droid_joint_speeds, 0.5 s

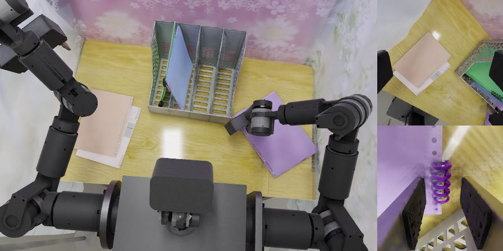R joints -142 -93 141 -109 -63 -41 52, 385 -190 32, 11 8 -99, -60 80 0, 29. L joints -25 107 43 59 -112 134 -4, 414 402 430, 30 -3 -95, 61 -76 22, 86. Camera -12 -12 1239, 30 2 -95, 8 -100 1

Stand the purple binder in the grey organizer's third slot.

[-0.03, 0.01, 0.00, 0.00, -0.05, 0.00, 0.03, 0.67, 0.00, 0.00, 0.00, 0.00, 0.00, 0.00, 0.00, 0.00]
